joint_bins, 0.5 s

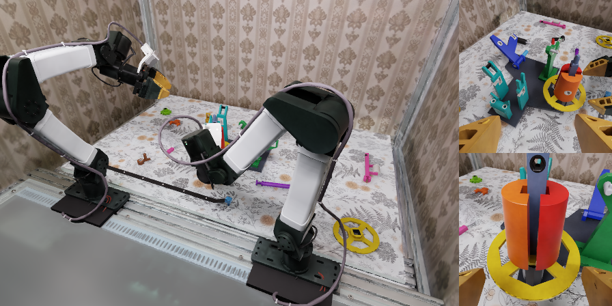R joints 77 86 29 27 52 22, 204 -2 128, 89 35 -31, 38 -93 4, 78. L joints 3 62 59 -47 56 43, 261 183 275, 41 -81 -43, -88 -47 3, 60. Camera -405 -304 598, 76 31 -58, 38 -92 0

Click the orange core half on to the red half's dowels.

128 128 128 128 129 128 218 128 128 128 128 128 127 166
